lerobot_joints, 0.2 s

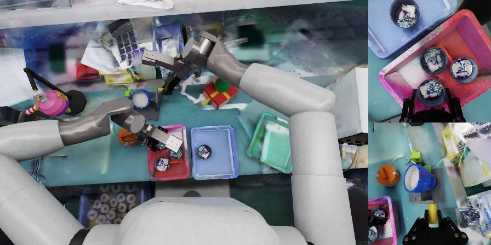R joints 88 5 -110 -55 69 35 44, 479 113 118, -8 52 -85, 97 -14 -18, 18. L joints -88 52 116 -117 -17 26 -54, 280 126 52, -13 -23 -96, -87 49 0, 61. Camera 138 3 855, 27 4 -96, 1 -100 -4
{"right_j1.pos": 87.9, "right_j2.pos": 5.2, "right_j3.pos": -109.9, "right_j4.pos": -55.2, "right_j5.pos": 69.5, "right_j6.pos": 34.6, "right_j7.pos": 43.6, "right_grip.pos": 26, "left_j1.pos": -88.5, "left_j2.pos": 52.0, "left_j3.pos": 115.9, "left_j4.pos": -117.2, "left_j5.pos": -17.4, "left_j6.pos": 26.2, "left_j7.pos": -53.6, "left_grip.pos": 87}

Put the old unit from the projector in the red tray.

{"right_j1.pos": 87.9, "right_j2.pos": 5.2, "right_j3.pos": -109.9, "right_j4.pos": -55.2, "right_j5.pos": 69.5, "right_j6.pos": 34.6, "right_j7.pos": 43.6, "right_grip.pos": 0, "left_j1.pos": -87.9, "left_j2.pos": 51.6, "left_j3.pos": 116.2, "left_j4.pos": -116.8, "left_j5.pos": -17.2, "left_j6.pos": 26.0, "left_j7.pos": -53.0, "left_grip.pos": 29}
